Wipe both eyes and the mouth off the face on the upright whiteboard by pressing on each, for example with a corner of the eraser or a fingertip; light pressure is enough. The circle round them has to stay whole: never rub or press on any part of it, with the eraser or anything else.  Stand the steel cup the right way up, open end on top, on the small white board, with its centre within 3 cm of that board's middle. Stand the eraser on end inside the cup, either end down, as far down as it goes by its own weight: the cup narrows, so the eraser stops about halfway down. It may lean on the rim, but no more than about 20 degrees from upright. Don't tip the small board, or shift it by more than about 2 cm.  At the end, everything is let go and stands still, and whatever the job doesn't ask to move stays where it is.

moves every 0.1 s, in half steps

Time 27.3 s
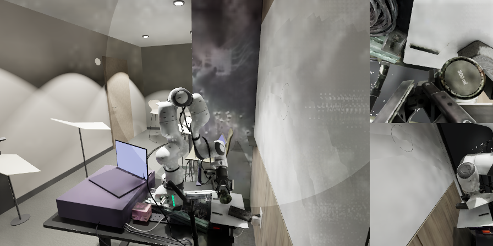C513 R560668489501575434599507510062e494521517

R530508535473514493490
R528508534475514493490
R526508534477512494490
R525506523483508495490
R524504519484506498490
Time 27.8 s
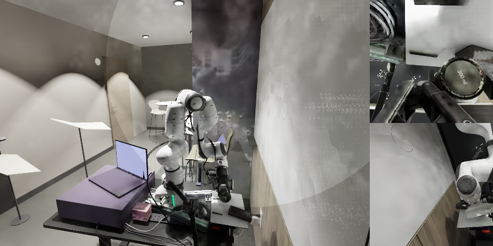C513 R561670494497566425600506501062e510524510

R523502516484506498490
R523498516483506495490e565526497
R524500519481506495490e565528503
R523498516483504495490
R520496510486504496490
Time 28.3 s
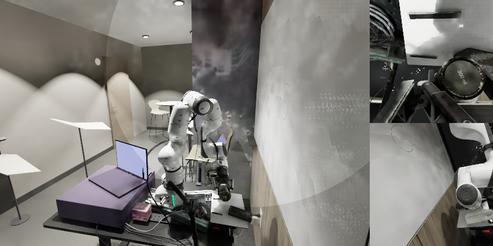C513 R562671498496561421600504498062e518527509

R516496500490504497490
R516494494490502497490
R515492492492502498490
R516490494492500498490
R516492496494500498490
